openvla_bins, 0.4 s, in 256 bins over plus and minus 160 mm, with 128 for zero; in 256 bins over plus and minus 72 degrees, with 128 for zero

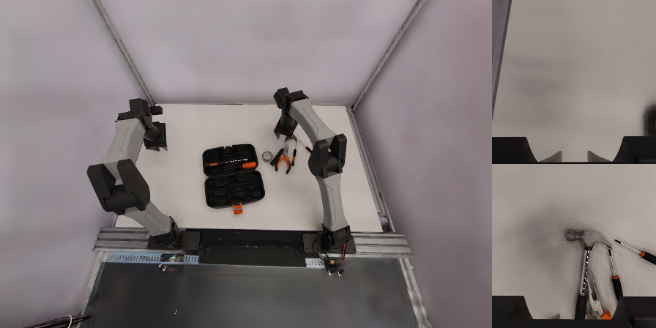R 169 -116 940, 13 28 95, 88 41 -24, 31. L -359 -62 859, -4 11 99, 99 -11 6, 30. Camera 843, 0 -49 -87

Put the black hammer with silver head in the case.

147 125 148 125 130 130 106 128 128 128 128 128 128 104
